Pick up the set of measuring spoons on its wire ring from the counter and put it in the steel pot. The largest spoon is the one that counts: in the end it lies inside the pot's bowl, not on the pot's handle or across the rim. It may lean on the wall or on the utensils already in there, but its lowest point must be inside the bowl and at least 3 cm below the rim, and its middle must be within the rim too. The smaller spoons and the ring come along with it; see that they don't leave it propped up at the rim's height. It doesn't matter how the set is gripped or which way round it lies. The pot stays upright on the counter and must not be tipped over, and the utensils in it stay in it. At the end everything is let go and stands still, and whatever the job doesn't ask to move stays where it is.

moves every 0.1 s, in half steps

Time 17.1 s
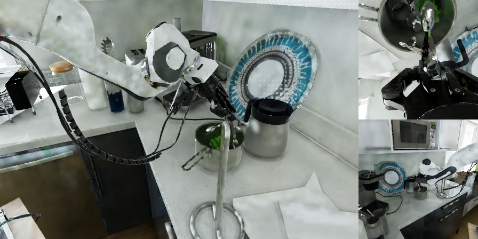C532 R542590402566575499519485597036e404513341

R506524501
R505524503
R505526503
R505526503
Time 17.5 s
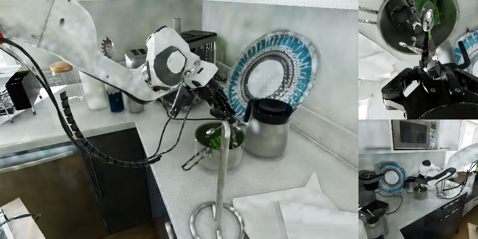C532 R542593401566575499519484597036e405513342

R505524503
R505524503
R505524503
R505526503
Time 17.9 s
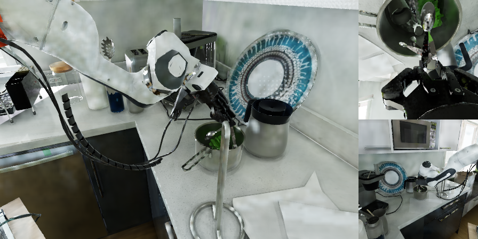C532 R542596401566575499519484597036e406514342

R504524504
R504524504
R503524504
R503526504
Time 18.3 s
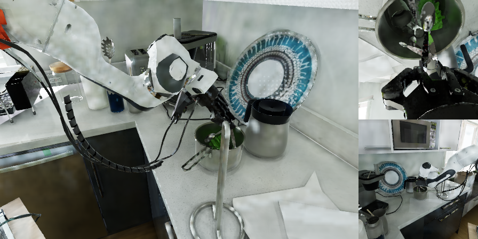C532 R542598401566575499519484597036e406514343

R503522504
R503524504
R503524504
R503526504
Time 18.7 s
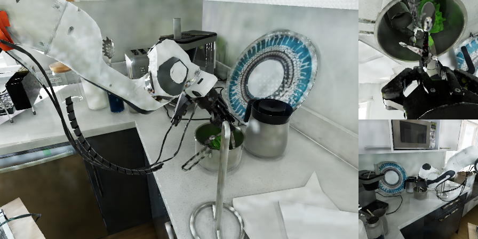C532 R542600402567575500518484597036e407515344

R503526504
R502532501
R502538501
R500542500
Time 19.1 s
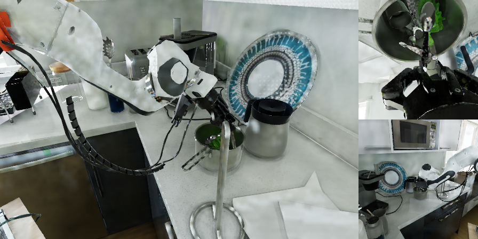C532 R543600402567574500518484597036e407515344

R500500500500500500490
R500500500
hold
hold
R500500500500500500524
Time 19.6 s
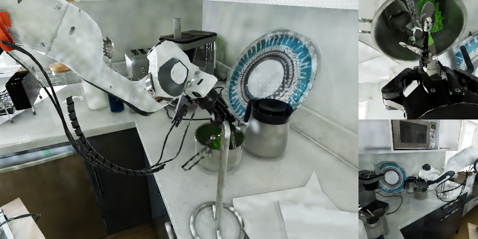C532 R543600402568574500518484597036e407515344

R500500500500500500524
R500500500500500500524
R500502500500500500517
R500502500500500500507
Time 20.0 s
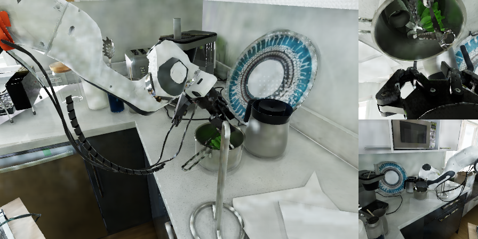C532 R543600402568573500518483597060e407515344

hold
R500504500
R500504500
R500506500
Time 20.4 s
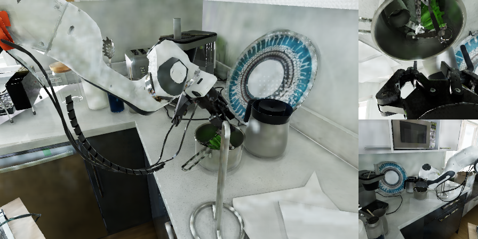C532 R543600402568573500518483597059e407515344

R500506500
R500504500
hold
R487474500
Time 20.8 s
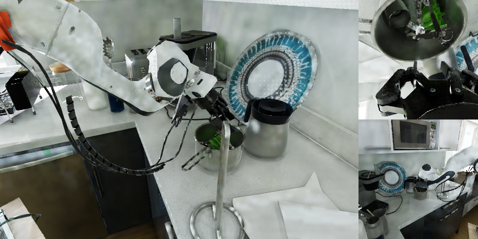C532 R543600402568574500518484597059e406515344

R475446501
R456410498501498507500
R440384495501500512500
R430378492500500527500
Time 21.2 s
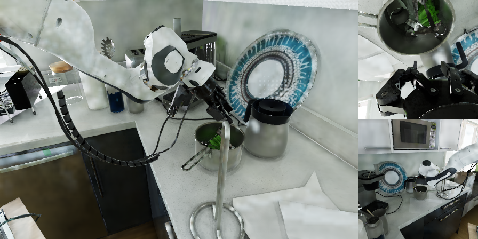C532 R539590402565576500519484597059e403512342

R428382493499498538500
R430388497499498547500
R440392499500496549500
R464424500498496535500
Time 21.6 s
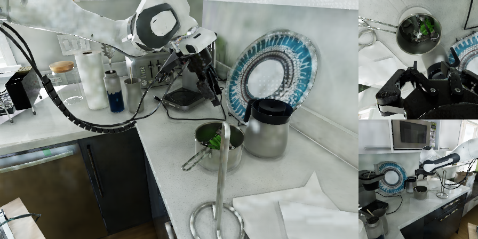C532 R528574401546589501522488597059e397508337

R487456503499498520500
R504486502498498508500
R508500502
R510502503
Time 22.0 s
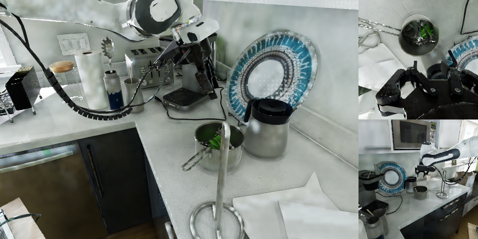C532 R526571402541591501522489597059e397508337

R511498501
R511494501
R506494501
R504494502
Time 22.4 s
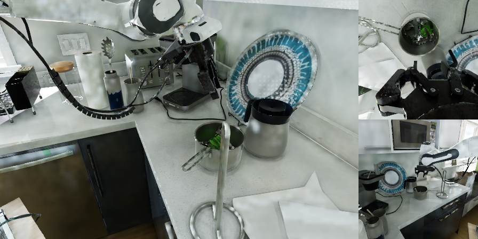C532 R527571402540591500522490597059e399509338

hold
hold
hold
hold
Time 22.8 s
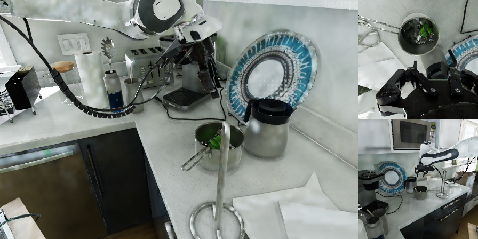C532 R528570402540591500522490597059e399509338

hold
hold
hold
hold
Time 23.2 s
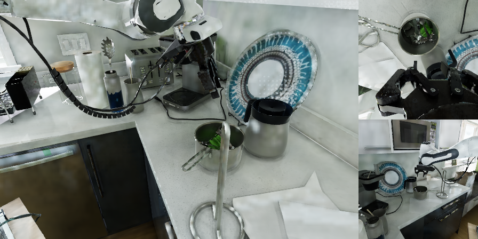C532 R528570402540591500522490597059e399509338

hold
hold
hold
hold
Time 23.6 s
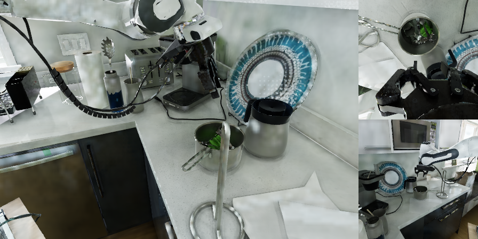C532 R528570402540591500522490597059e399509338

hold
hold
hold
hold
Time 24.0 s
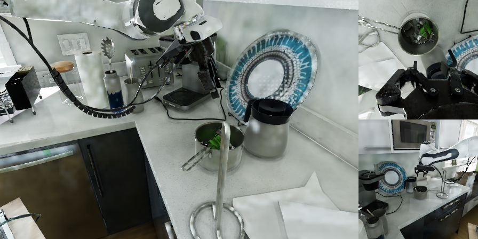C532 R528570402540591500522490597059e399509338

done
